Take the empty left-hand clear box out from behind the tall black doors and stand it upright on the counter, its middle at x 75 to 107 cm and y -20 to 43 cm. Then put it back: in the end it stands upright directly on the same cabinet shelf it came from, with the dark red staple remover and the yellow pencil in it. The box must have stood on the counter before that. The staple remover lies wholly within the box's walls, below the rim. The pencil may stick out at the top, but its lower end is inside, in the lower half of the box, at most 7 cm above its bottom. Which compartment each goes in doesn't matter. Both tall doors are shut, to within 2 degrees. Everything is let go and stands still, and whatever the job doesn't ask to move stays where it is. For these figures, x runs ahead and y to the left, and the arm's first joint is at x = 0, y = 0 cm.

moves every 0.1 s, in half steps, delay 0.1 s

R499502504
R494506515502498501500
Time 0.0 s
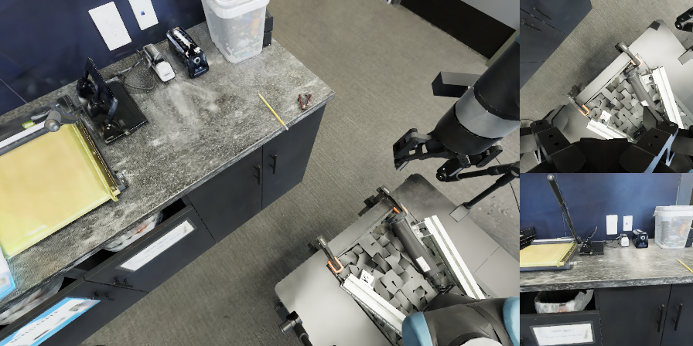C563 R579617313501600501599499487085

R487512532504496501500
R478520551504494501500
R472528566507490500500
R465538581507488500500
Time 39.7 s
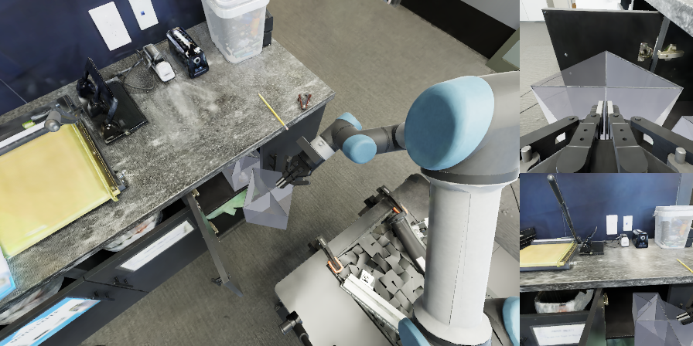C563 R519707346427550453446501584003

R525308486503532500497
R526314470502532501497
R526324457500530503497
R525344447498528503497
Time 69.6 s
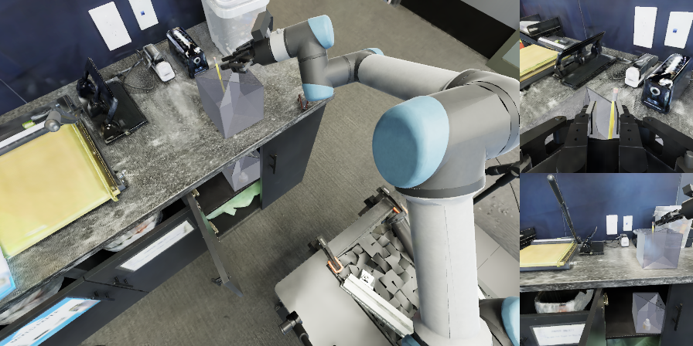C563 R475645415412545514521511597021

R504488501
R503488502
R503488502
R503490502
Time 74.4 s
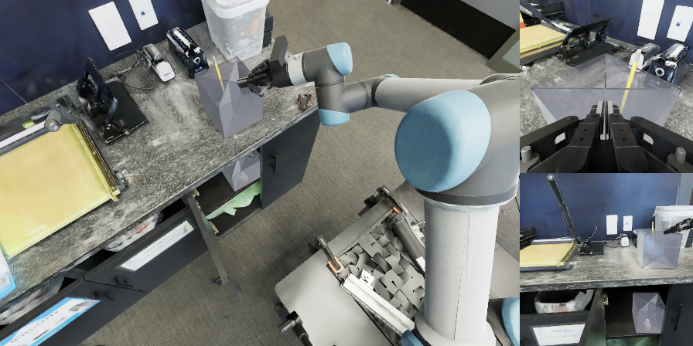C563 R488653403413546518521500598003

R496474492516492492497
R493464490521490488497
R495470494515494493497
R494468491519492491497
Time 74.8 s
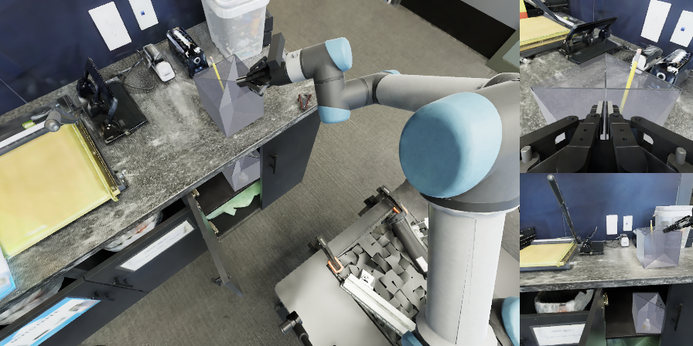C563 R487651402415549518516492598003

R493464490523488489497
R494466488521488488497
R494466488524488487497
R494464488528488485497
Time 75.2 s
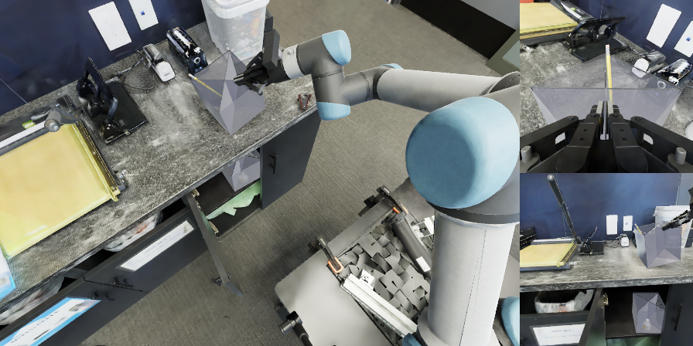C563 R486648400417553518509480598003

R492462484534484483497
R492464484534484483497
R493468483534484483497
R493470483534484483497
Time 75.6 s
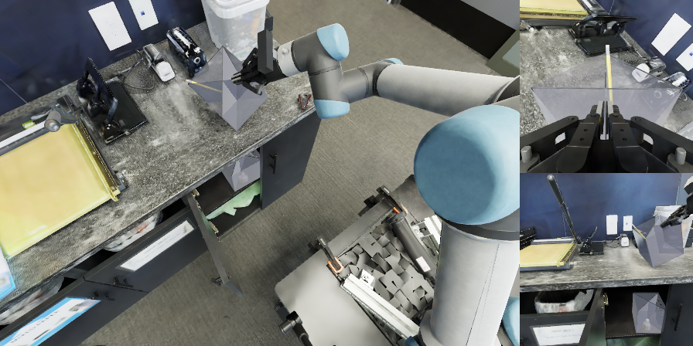C563 R484644398421558521497462593003

R493476483533484482497
R493480483534484483497
R494486484533484482497
R494488484534484483497
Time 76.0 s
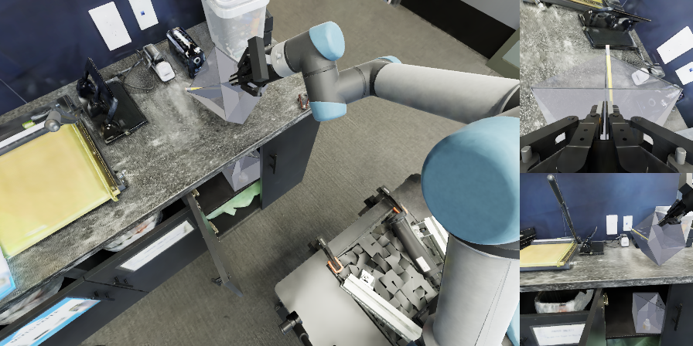C563 R483643395426563526483446582003

R496492485533484482497
R497494483534484483497
R499500484534484483497
R498502486534482483497
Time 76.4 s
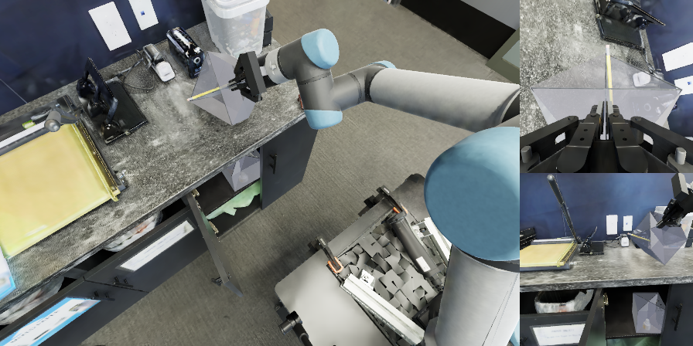C563 R482645392431566531468434568003

R498506486534482483497
R498510486533484482497
R499514487532486483497
R500518490530486485497
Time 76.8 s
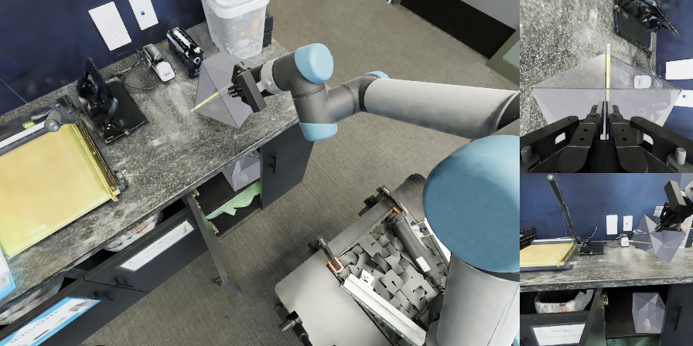C563 R482649389436567537454427550003

R500512493523488489497
R501514496520490489497
R501514496517492490497
R501520496520490489497
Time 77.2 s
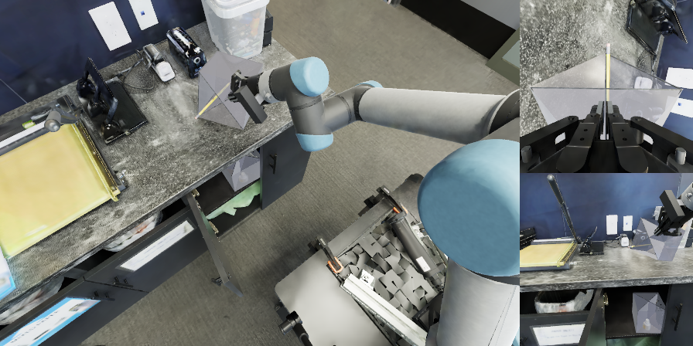C563 R482652388438567542444425537003

R501512496515492493497
R501510498513494495497
R501510498512494494497
R500512497512494494497
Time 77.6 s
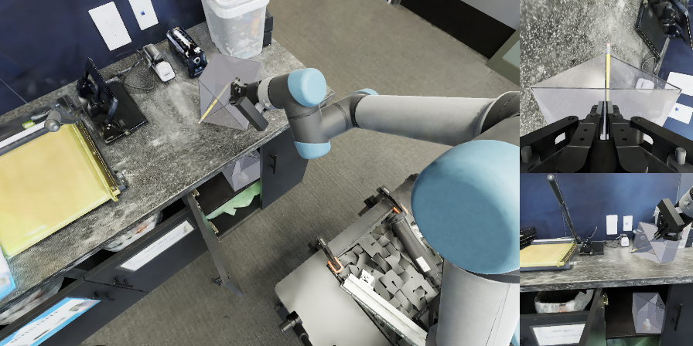C563 R483656388440566545439425527003

R501512496512494494497
R500510497511496495497
R501508498511496495497
R500502500507496497497
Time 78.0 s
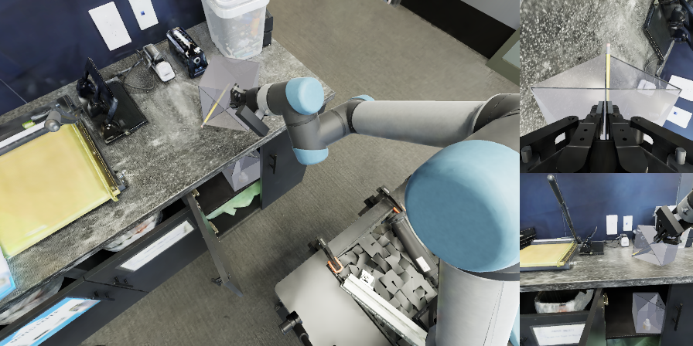C563 R483659387441565547435427521003

R501502498507496497497
R500502500507496497497
R502504501507498497497
R502504501507498497497
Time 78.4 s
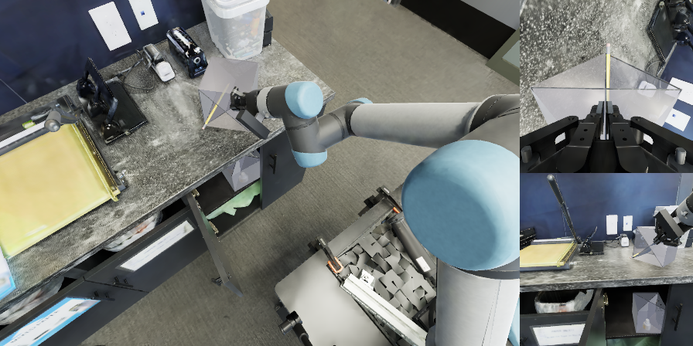C563 R483660387441565548433427517003

R500504500506498499497
R500502500506496499497
R500500500506498499497
R501500498506498499497
